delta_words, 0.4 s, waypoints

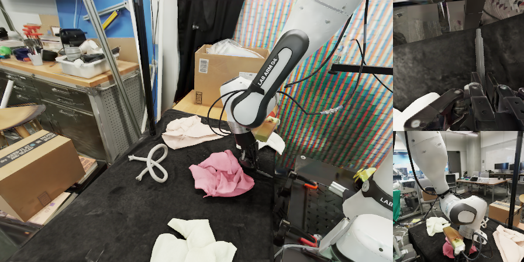R 242 523 528, 35 91 -23, -55 0 -84, 9. Camera 540, 2 56 83, 100 -4 0

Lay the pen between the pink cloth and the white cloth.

R left 1 tipaway 0 open 25
